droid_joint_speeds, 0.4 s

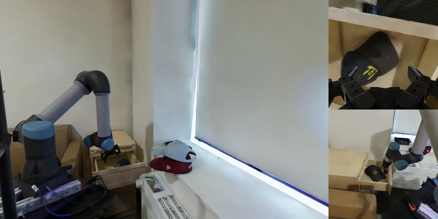R joints -190 -41 130 -193 -84 107, 509 73 -33, 26 6 -96, -87 45 -21, 85. Camera -388 -829 530, 88 45 -13, 45 -89 2

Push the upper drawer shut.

[-0.15, -0.24, -0.09, 0.64, 0.21, 0.17, 0.00]
